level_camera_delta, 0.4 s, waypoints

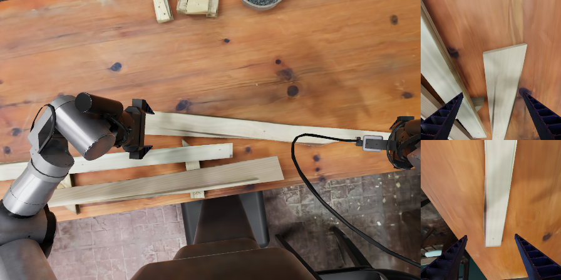R 520 722 -26, 22 98 -1, 5 0 100, 77. L -200 715 11, 16 99 0, 7 -1 100, 97. Camera 791, -3 100 -3, 100 3 0

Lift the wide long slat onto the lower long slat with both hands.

R530515500500501501499 L519518515500501501501
